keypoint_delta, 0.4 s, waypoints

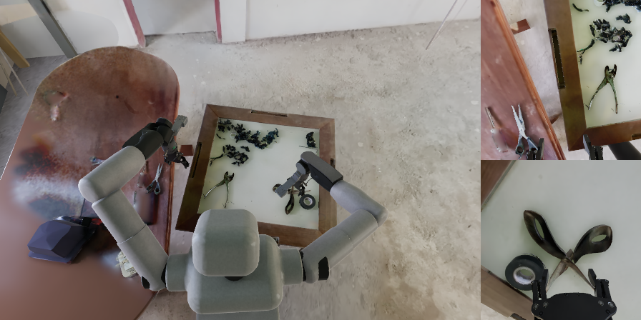R 277 1266 526, 0 100 0, -58 0 81, 69. L -278 1078 564, 1 100 0, 96 -1 -26, 69. Camera 1314, 0 88 48, 100 0 0

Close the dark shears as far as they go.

R500501500503500496497501503 L508495500502501501493499501
